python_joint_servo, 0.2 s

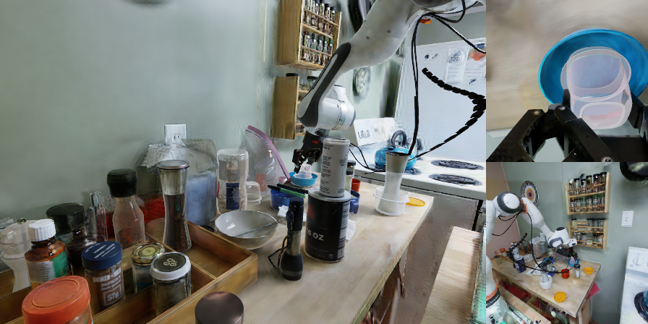R joints 2 28 -14 -121 30 169 -25, 634 -168 62, 34 -8 -94, 22 98 0, 56. Camera 110 721 313, 68 -70 -22, -72 -70 2
arm.servo_j([0.031, 0.491, -0.240, -2.120, 0.526, 2.953, -0.444])
arm.gripper.move(0.056)

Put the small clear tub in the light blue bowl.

arm.servo_j([-0.016, 0.511, -0.190, -2.114, 0.560, 2.993, -0.480])
arm.gripper.move(0.033)
